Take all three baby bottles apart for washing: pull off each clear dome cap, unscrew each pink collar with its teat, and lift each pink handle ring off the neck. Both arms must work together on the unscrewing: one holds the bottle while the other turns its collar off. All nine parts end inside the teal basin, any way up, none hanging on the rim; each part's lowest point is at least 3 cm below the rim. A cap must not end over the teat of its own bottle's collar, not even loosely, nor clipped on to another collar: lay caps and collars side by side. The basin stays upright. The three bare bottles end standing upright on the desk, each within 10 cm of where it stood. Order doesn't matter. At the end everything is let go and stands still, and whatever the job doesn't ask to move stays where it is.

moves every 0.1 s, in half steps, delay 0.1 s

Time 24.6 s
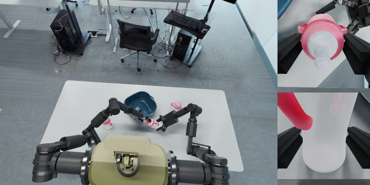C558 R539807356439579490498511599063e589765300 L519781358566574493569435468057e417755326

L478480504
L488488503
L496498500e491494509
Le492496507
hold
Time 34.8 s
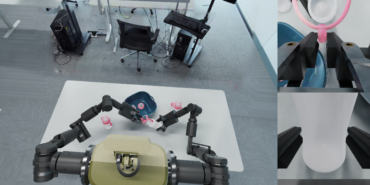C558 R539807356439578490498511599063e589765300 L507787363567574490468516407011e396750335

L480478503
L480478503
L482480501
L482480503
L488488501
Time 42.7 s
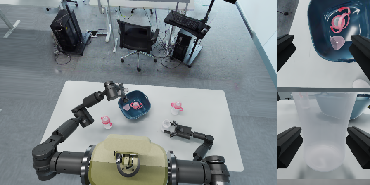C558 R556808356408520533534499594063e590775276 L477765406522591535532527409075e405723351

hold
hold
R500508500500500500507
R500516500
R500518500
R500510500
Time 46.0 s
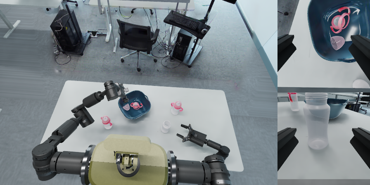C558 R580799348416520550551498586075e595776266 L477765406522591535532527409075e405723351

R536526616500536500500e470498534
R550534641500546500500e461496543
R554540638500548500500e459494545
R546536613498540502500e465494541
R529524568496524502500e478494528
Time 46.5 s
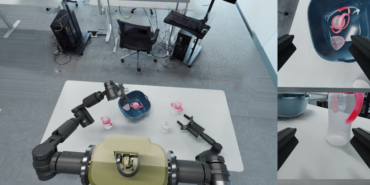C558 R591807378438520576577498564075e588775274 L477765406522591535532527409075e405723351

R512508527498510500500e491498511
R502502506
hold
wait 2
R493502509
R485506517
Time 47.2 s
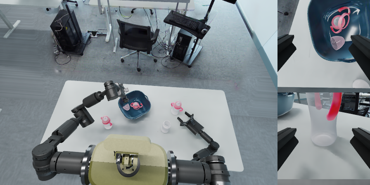C558 R594809384444521580582499557075e586775277 L477765406522591535532527409075e405723351

R484508521
R485508521
R485506521e502498504
R484506523e502498504
R484506521
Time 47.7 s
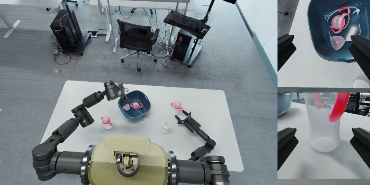C558 R589811390444521580582499557075e584774279 L477765406522591535532527409075e405723351

R486506523
R485506521
R485504519
R489502513
R491502513
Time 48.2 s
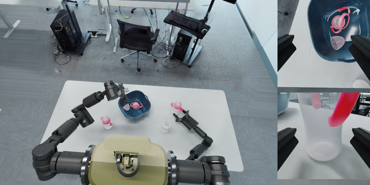C558 R586812395444521580582499557075e584773282 L477765406522591535532527409075e405723351

R491504515
R491504515
R495502508
R494502506
R493502509
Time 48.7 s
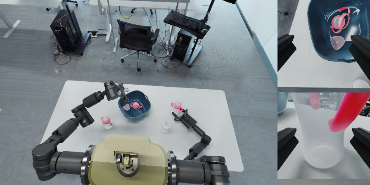C558 R585813398444521580582499557075e583773284 L477765406522591535532527409075e405723351

R494502506
R498500502500500500460
R500500500500500500460
R500500500500500500460
R500500500500500500460
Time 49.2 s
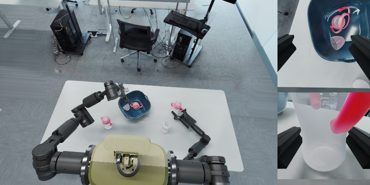C558 R584813399444521580582499557064e583773285 L477765406522591535532527409075e405723351

R500500500500500500460
R500500500500500500460
R500488500
R500476500
R500472500
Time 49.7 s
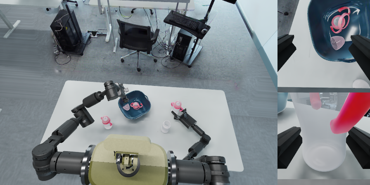C558 R584813399444521580582499557064e582773285 L477765406522591535532527409075e405723351

R500472500
R500484500
hold
hold
hold
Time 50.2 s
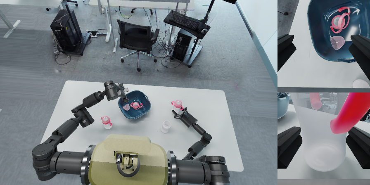C558 R583808399444521580582499557064e581772285 L477765406522591535532527409075e405723351

R480494503500494498490e500498506
R429480513499478488490e495494518
R371462519500460476490e491486535
R339450518501448464490e485480547
R338444510502446452490e484474553
R360444504506450443490e484472553
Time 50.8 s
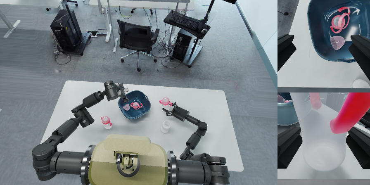C558 R556800402429535560559484579064e579769291 L477765406522591535532527409075e405723351

R392446502510460441490e486470549
R428448503512470445490e487472543
R456456505513482457490e491478535
R478470506508492475490e495486518
R494488502503496490490e499494510
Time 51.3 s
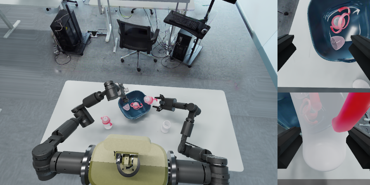C558 R534788402436563545522459589064e575763301 L477765406522591535532527409075e405723351

hold
hold
hold
hold
hold
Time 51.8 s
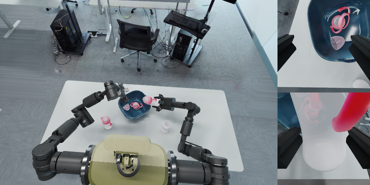C558 R533787402438565544520458589064e575763302 L477765406522591535532527409075e406724351

L547496485497508486500e502508496
L646474445493520454500e513526487
L708444413487526431500e520538478
L669438422488522443500e519532483
L572468465494510474500e509514491
L514494493
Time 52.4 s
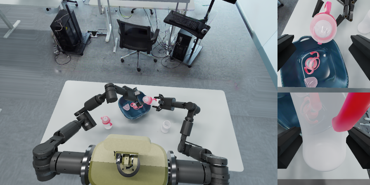C558 R533787402438565544520458589064e575763302 L511756392559578522523509403075e409729348

hold
hold
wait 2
L504510506
L509518511
L513520511498502498500
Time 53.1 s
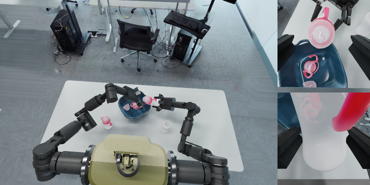C558 R533787402438565544520458589064e575763302 L512756392560577521523509403075e409730348

L515522509e492490507
L515522507e492488507
L515520507
L517520507
L517520507
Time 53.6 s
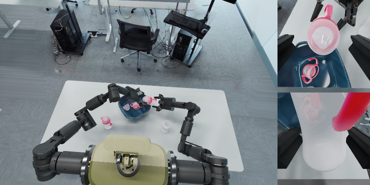C558 R533787402438565544520458589064e575763302 L516761395561576520523507403075e409729348

L518520505
L518522505
L514516503
L508510503e500494504
L504506502500500500460e496492504
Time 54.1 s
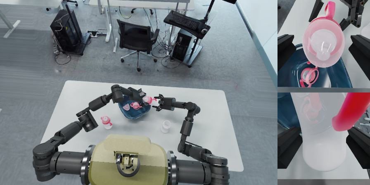C558 R533787402438565544520458589064e575763302 L520767396561576520523507403075e411730347

L502502500500500500460
L500500500500500500460
L500500500500500500460
L500500500500500500460
L500500500500500500460
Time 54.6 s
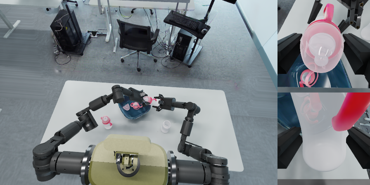C558 R533787402438565544520458589064e575763302 L521767396561576520522508403058e411729348

L494490496
L486482495
L482478495
L482478495
L482478495
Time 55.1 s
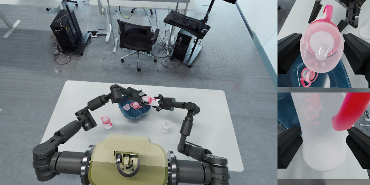C558 R533787402437564544519458589064e575763302 L518764395561577520522508403058e409729348

L482480495
L484480495
L482478495
L482478495
L482478495
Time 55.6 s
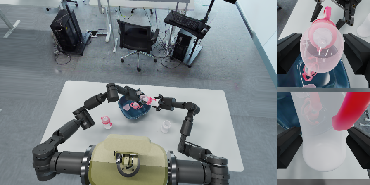C558 R533787402437564544519458589064e575763302 L514759394561577520522508403058e406727350

L481478493
L482478495
L484480495
L484478495
L481478493
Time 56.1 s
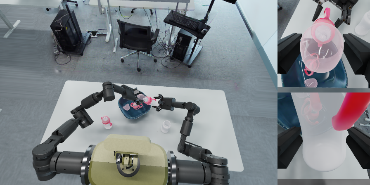C558 R533787402437564544519458589064e575763302 L510754392561577520522508403058e403726351

L482478495
L490488497
L498496500
hold
hold
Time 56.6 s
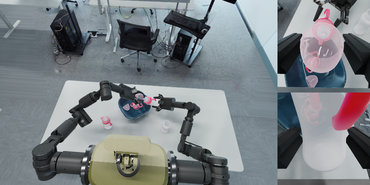C558 R533787402437564544519458589064e575763302 L506749391561576520522508403058e401726351

L493532509500502504490e496512496
L474612524501504512490e485544481
L448700530501506520490e471576464
L427750517504510526490e464592450
L422740498504514528490e468582448
L441664486501510520490e479552463
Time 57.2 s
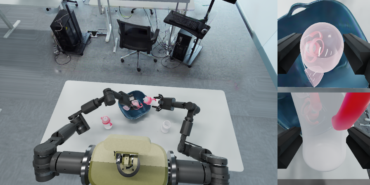C558 R533787402437564544519458589064e575763302 L495791396550585518513513402058e396738345

L473566492499504508490e491522485
L496512500
hold
hold
hold
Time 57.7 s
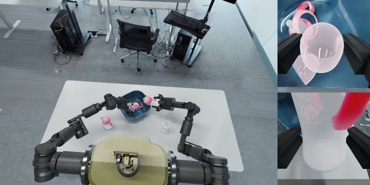C558 R533787402437564544519458589064e575763302 L489806395545588517509514401058e394744340

hold
L504508502502500500508
L508516503
L508516501
L506514502e523518484
L506514504e525520482
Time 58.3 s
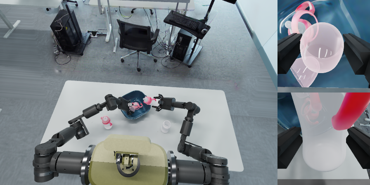C558 R533787402437564544519458589064e575763302 L490808396545587518509515402058e395745340

L508514501
L506510502
L502504500500500500514
L500500500500500500510
L494490498500500500507
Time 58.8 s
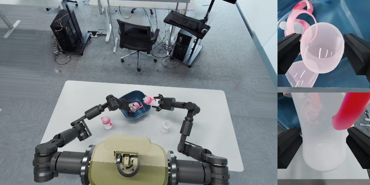C558 R533787402437564544519458589064e575763302 L491811396545588517509515402059e398747338

L490480497e498506496
L488476495e498506494
L488476495
L492486497
L496498500
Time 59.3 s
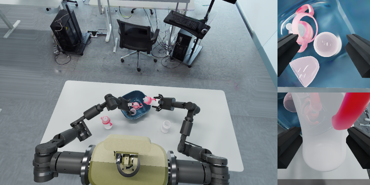C558 R533787402437564544519458589064e575763302 L490805395545587517508515402066e398748337

hold
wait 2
L504492502502504500500e500496504
L514472505508514499500e501488510
L527446510516526499500e503476520
L537424511524536498500e504466528
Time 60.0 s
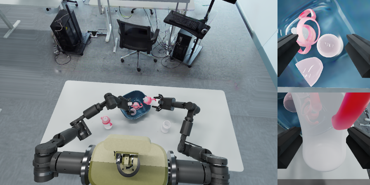C558 R533787402437564544519458589064e575763302 L491801396547587518502519402066e398746339

L543406511530544498500e504456532
L547394507534550500500e505450536
L548390501536552499500e507444536
L548392495538554501500e506442534
L543398489538552503500e506442530
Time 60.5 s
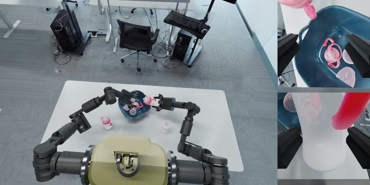C558 R533787402437564544519458589064e575763302 L502776397555581520461546421066e399734347

L535408485534546504500e504446526
L529424484528538502500e503454520
L521444486522528500500e501466514
L511468491514516501500e501480508
L504488498506506502500e502492504
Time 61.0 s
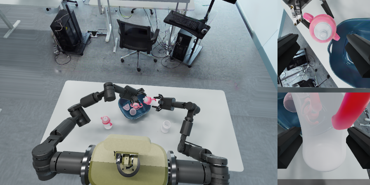C558 R533787402437564544519458589064e575763302 L510757394561577520437562453066e400723352

hold
hold
hold
hold
L504510500500500498511
L510520501500500498511
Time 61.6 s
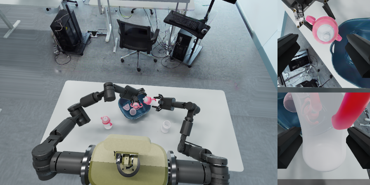C558 R533787402437564544519458589064e575763302 L511756393561576520436563456067e400722352

L512524501500500498509
L512524503e523534482
L514524503e527536482
L516522501
L516520503
